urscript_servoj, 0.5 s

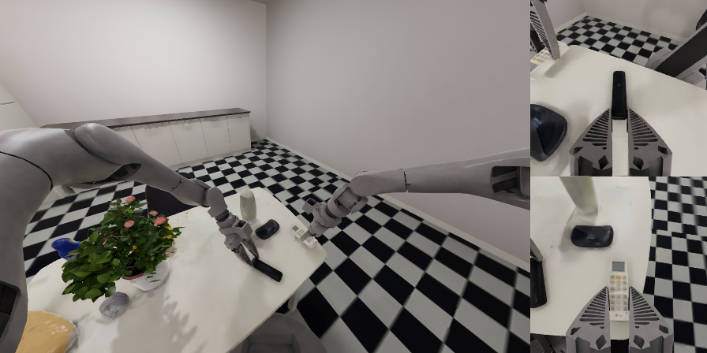R joints 44 -58 -122 -111 97 -42 -15, 498 -169 51, 25 22 -94, 67 -74 1, 45. L joints -49 30 153 -83 -49 -23 -38, 397 77 23, -26 -47 -85, -88 48 0, 34. Base. Camera 49 24 678, 84 0 -54, 0 -100 0
servoj([0.7752, -1.0194, -2.1262, -1.9396, 1.6908, -0.7325, -0.2620]) # right
rq_move(159) # right
servoj([-0.8589, 0.5253, 2.6700, -1.4497, -0.8588, -0.3942, -0.6616]) # left
rq_move(182) # left
set_base([0.000, 0.000, 0.0000])

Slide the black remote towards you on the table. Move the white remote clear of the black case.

servoj([0.7710, -1.0207, -2.1238, -1.9396, 1.6874, -0.7261, -0.2582]) # right
rq_move(181) # right
servoj([-0.8507, 0.5231, 2.6674, -1.4416, -0.8593, -0.3945, -0.6616]) # left
rq_move(204) # left
set_base([0.000, 0.000, 0.0007])
